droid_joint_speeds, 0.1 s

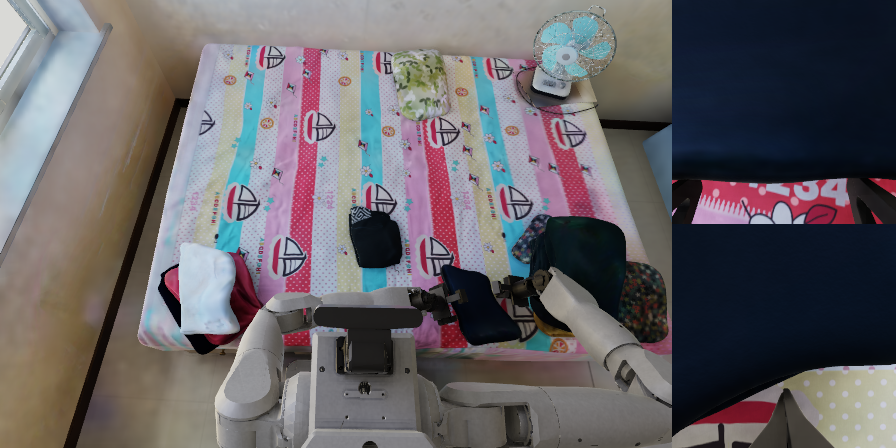R joints -14 -89 53 92 -15 8 51, 379 -541 76, 1 33 -94, 100 0 1, 0. L joints 39 5 -88 -86 41 39 -3, 350 -366 56, 13 -70 -70, -98 -18 0, 89. Camera 20 55 1391, 43 0 -90, 2 -100 1

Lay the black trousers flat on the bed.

[0.01, -0.01, 0.01, 0.02, -0.01, -0.02, -0.04, 1.00, 0.00, 0.00, 0.00, 0.00, 0.00, 0.01, 0.00, 0.00]
